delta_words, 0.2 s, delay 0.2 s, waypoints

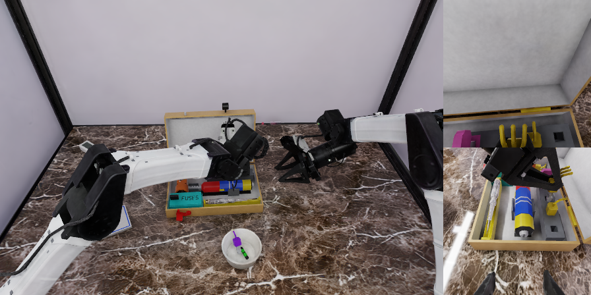R 160 588 583, -86 50 -5, -6 0 100, 42. L 16 585 625, 1 63 78, 100 -4 2, 16. Camera 663, -1 65 76, 100 1 0

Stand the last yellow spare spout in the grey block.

R right 0 tipaway 0 open 1 L left 13 down 3 ccw 2 tipleft 2 close 7
